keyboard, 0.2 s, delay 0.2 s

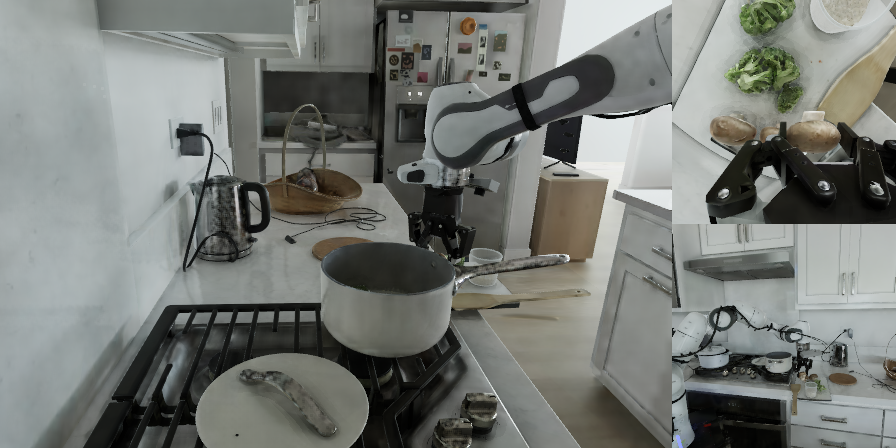R 207 354 831, 1 100 0, 67 0 -75, 59. Camera 429, 1 31 95, 100 -2 0

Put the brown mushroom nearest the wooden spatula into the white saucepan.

> f1
